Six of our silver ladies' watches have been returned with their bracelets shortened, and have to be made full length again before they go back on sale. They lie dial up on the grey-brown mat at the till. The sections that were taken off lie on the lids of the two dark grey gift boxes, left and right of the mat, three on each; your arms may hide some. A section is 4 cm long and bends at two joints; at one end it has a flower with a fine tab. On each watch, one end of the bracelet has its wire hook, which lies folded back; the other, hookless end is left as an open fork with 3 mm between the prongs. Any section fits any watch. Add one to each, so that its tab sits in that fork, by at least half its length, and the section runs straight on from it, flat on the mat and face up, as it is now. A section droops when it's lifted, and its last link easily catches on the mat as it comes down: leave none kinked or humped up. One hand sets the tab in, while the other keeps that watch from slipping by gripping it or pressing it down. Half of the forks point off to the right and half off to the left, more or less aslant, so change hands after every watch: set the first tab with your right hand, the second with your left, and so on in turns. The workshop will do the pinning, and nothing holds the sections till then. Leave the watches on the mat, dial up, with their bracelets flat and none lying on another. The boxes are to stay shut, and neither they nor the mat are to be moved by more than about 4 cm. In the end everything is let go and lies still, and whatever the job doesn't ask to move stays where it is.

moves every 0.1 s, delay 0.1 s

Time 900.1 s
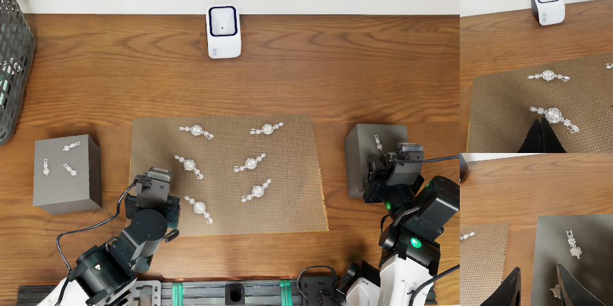C569 R583688321491547588599509506024 L474690310518540590598503479001

R516491508494498494500 L530497502497505498500
R518490508494499493500 L531498501497505497500
R519494507492500494500 L537500501497507497500
R523492509490501493500 L544502501496510497500
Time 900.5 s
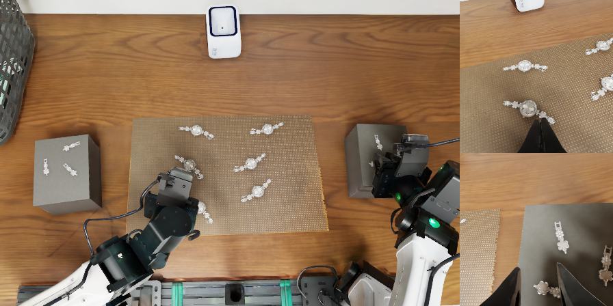C569 R586690322490559580599510506024 L483694309524547585596503471001

R519492508493501493500 L534501500497508498500
R519494507493501493500 L536502499497510498500
R518493507491501494500 L543502500497511497500
R519494508489501494500 L549507499496514498500
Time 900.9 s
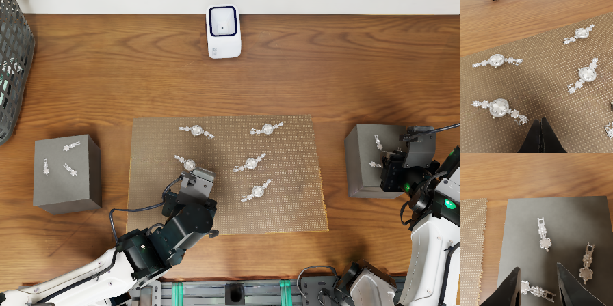C569 R591691323492569572600509503024 L493699309529552580593504464001

R516493508493501494500 L538503498497511498500
R515494507492501494500 L539504497497512498500
R513495506490501495500 L544504498498514498500
R514495508489501495500 L549508497498516499500
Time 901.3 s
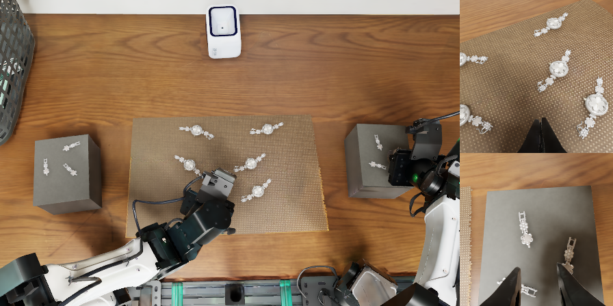C569 R595691323495578562600508499024 L503704309537557574589501454001

R512494508492500495500 L540505497499513500500
R511494507493500495500 L534506499500513500500
R509494506493500496500 L531506501501512499500
R508494507494500496500 L529508502501512499500
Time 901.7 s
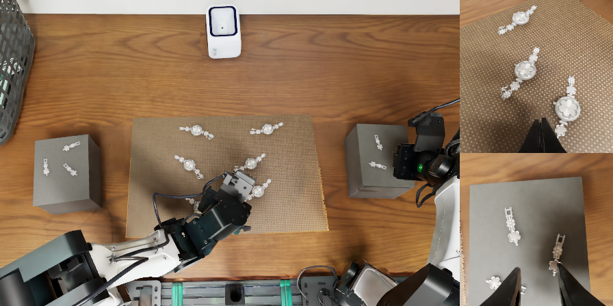C569 R597692324497586551600506496024 L514709308545559567583500444001

R508494507495500496500 L525508502501511500500
R507495506496501497500 L522505503501510500500
R506495506497501497500 L520502503501509499500
R505495506497501498500 L518500504502507499500
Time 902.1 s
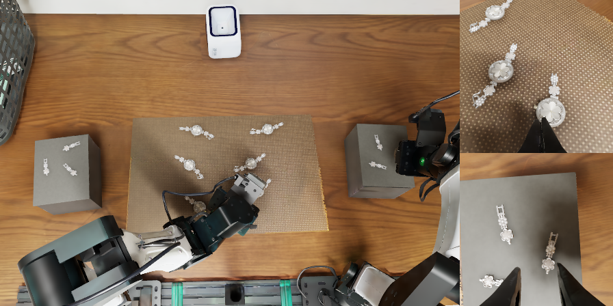C569 R598692324498589545600504495024 L518714308549560563578500438001

R505494507 L516499505502506499500
R507495507491502499500 L513497505502505499500
R507496506485504499500 L511494505502504498500
R509496508481506499500 L509493506502502498500
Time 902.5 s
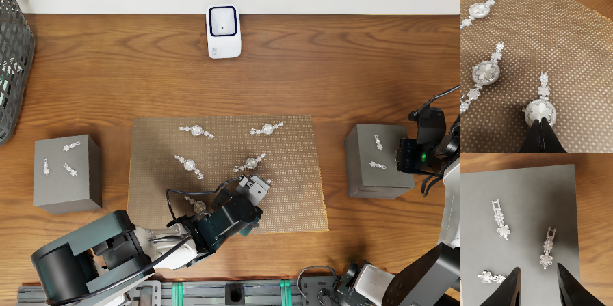C569 R599692324498593537600505494024 L520715308552561560576500435001

R510496507481509498500 L509493506502502498500
R511496507481511498500 L508493506502502498500
R510496507482512498500 L508493506502502498500
R509497507484515498500 L506495505
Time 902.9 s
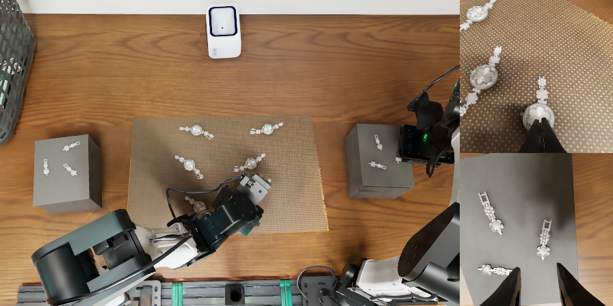C569 R600691323497600509599505484024 L522714308553559560575500434001

R507497507487518498500 L504497503
R506497506493514497500 L502499501
R506497507498509497500
R504497506500505497500
